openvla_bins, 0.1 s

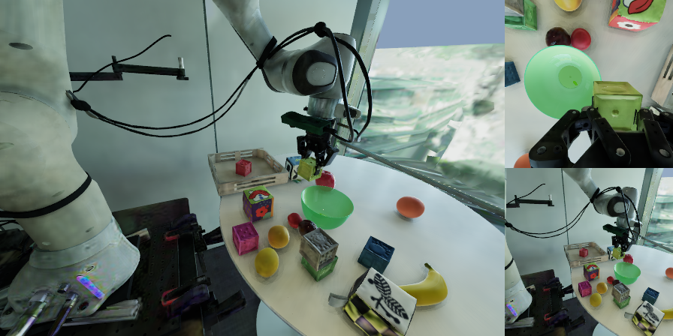R 189 2 577, -4 88 47, -54 -42 73, 45. Camera 428, 2 -88 -48

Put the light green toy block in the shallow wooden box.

117 119 146 128 133 131 13
